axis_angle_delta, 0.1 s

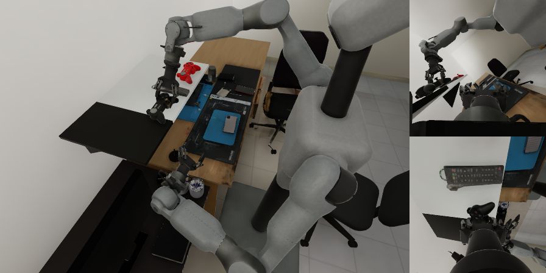R 633 -30 387, 16 42 -89, -98 -1 -18, 67. L 441 54 256, -10 -100 1, -76 7 -65, 89. Camera 229 561 963, 22 -61 -76, -94 -33 0

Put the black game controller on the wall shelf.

right position: 0.1 -0.2 -0.6; rotation: 0.26 0.08 -0.96 0.3; gripper: 2.6
left position: 0.0 0.0 0.0; rotation: 0.81 0.50 -0.31 0.1; gripper: 8.9
